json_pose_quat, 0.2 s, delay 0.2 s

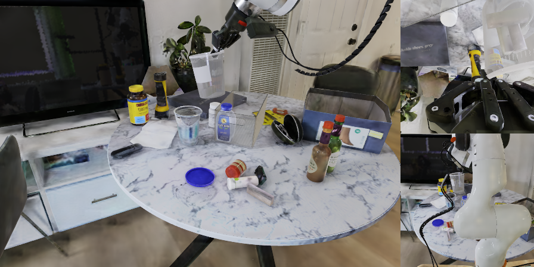R 800 -1 310, 57 15 -81, -17 98 6, 6. Camera 152 596 460, 69 -56 -46, -63 -77 1
{"arm": {"position": [0.800, -0.001, 0.310], "rotation": [0.302, -0.072, 0.949, 0.054], "gripper": 0.006}}

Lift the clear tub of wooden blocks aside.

{"arm": {"position": [0.904, -0.023, 0.249], "rotation": [0.397, -0.106, 0.906, 0.103], "gripper": 0.000}}
